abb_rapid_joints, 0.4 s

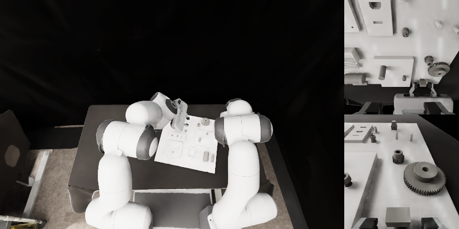R joints 9 42 -24 -116 81 118 -105, 553 -286 25, 18 68 -71, 97 -25 0, 41. L joints -10 29 -14 -114 -56 133 -10, 530 -74 153, -17 -68 -71, 97 -24 0, 39. Camera -81 49 1200, 54 -2 -84, -3 -100 1
T_ROB_R: MoveAbsJ [9.0,42.0,-24.1,-116.0,80.5,117.9,-105.3], vmax, fine, tool0;
T_ROB_R: g_MoveTo 41.1;
T_ROB_L: MoveAbsJ [-9.9,28.7,-13.8,-113.5,-56.4,132.7,-10.0], vmax, fine, tool0;
T_ROB_L: g_MoveTo 38.6;

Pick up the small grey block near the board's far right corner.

T_ROB_R: MoveAbsJ [8.9,42.3,-24.1,-115.8,80.5,118.0,-105.3], vmax, fine, tool0;
T_ROB_R: g_MoveTo 41.5;
T_ROB_L: g_MoveTo 40.0;
